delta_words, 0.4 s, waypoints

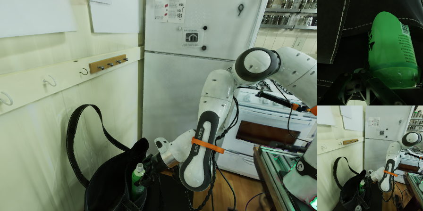R -54 600 466, -70 71 -2, 4 1 -100, 64. Camera 879, 3 45 89, 100 -7 0

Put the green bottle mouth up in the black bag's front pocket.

R left 2 down 20 away 1 tipleft 1 close 40
